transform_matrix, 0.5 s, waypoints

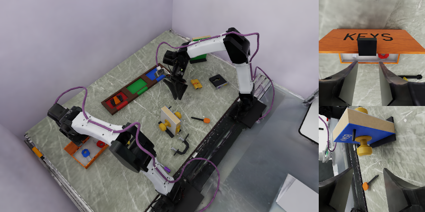R 277 -52 111, -29 86 -42, 58 -20 -79, 57. L 436 397 114, 37 3 -93, 10 -100 1, 39. Camera -47 446 939, 36 -41 -84, -75 -67 0
right matrix: 0.762 0.582 -0.285 0.277 0.472 -0.197 0.859 -0.052 0.444 -0.789 -0.425 0.111; gripper: 0.057
left matrix: 0.925 0.095 0.369 0.436 0.092 -0.995 0.027 0.397 0.370 0.009 -0.929 0.114; gripper: 0.039

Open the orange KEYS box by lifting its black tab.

right matrix: 0.758 0.587 -0.285 0.277 0.472 -0.192 0.861 -0.052 0.450 -0.787 -0.422 0.110; gripper: 0.056
left matrix: 0.906 0.096 0.412 0.471 0.085 -0.995 0.045 0.402 0.414 -0.006 -0.910 0.118
